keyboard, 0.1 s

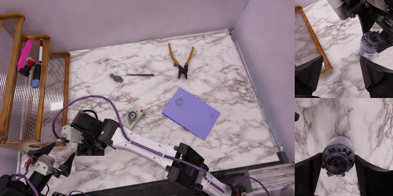R -221 804 146, -54 84 -3, -6 -1 100, 64. L -326 749 107, 38 20 90, 90 14 -41, 78. Camera 891, -1 92 39, 100 1 0

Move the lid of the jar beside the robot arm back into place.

R> r1 x11
